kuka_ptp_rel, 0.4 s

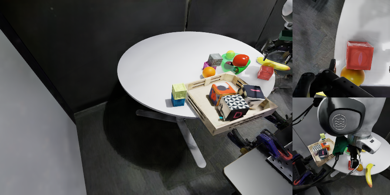R joints -30 23 -3 -129 2 150 19, 450 -297 106, -1 1 -100, 80 60 0, 88. Camera 144 540 546, 66 -25 -71, -43 -90 -8

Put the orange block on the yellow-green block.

PTP_REL {A1 -0.15, A2 0.11, A3 0.12, A4 0.02, A5 0.11, A6 0.14, A7 -0.45}
GRIP(88.0)
